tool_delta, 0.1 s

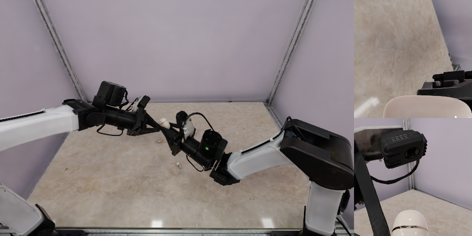R -45 443 446, -74 -14 66, 66 5 75, 23. L -79 440 443, 85 51 16, 53 -78 -33, 7. Camera 674, -1 67 75, 100 2 0

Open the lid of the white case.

R500495500503499499477 L515512499498503503499
